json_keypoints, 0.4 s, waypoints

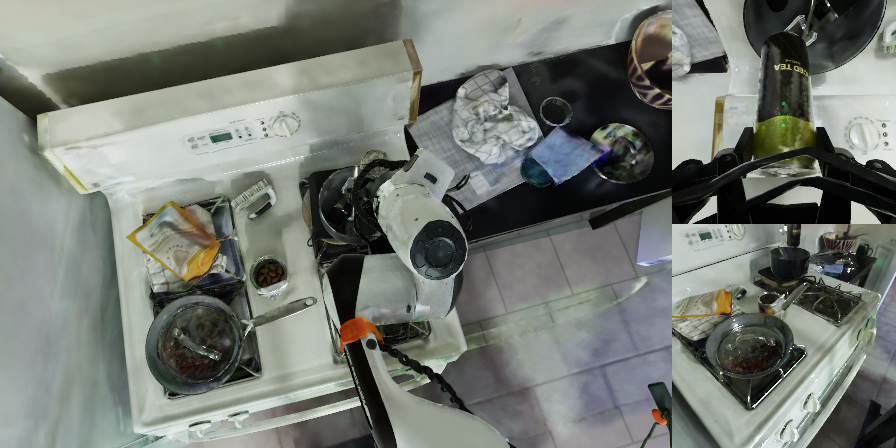R 737 -106 282, 62 -5 -78, 8 100 0, 56. Camera 458 55 1062, 26 -7 -96, -28 -96 0
{"arm": {"points": [662.3, -100.0, 376.1, 733.7, -143.8, 282.3, 739.9, -68.6, 282.3]}}

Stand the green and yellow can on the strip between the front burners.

{"arm": {"points": [654.2, -99.1, 386.1, 726.4, -123.7, 291.8, 729.7, -89.0, 291.8]}}
